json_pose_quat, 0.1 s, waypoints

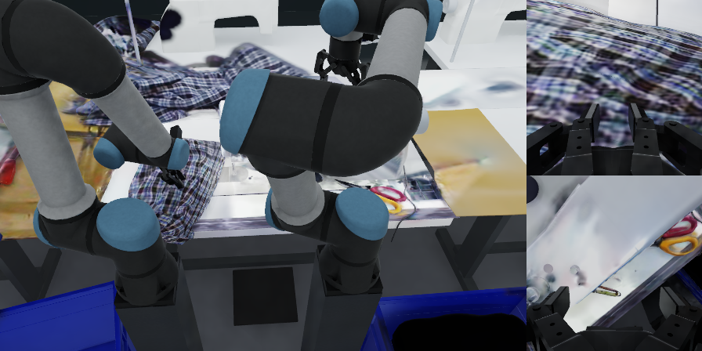R 329 -253 320, 1 -2 -100, -67 -74 1, 85. L 332 204 31, 2 -34 -94, -100 -5 0, 30. Camera -550 -2 845, 74 -4 -68, -6 -100 0
{"right": {"position": [0.329, -0.253, 0.320], "rotation": [0.008, 0.934, -0.358, 0.008], "gripper": 0.085}, "left": {"position": [0.332, 0.204, 0.031], "rotation": [0.119, 0.714, -0.678, 0.126], "gripper": 0.030}}

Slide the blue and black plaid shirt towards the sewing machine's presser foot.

{"left": {"position": [0.345, 0.192, 0.027], "rotation": [0.121, 0.712, -0.681, 0.125]}}
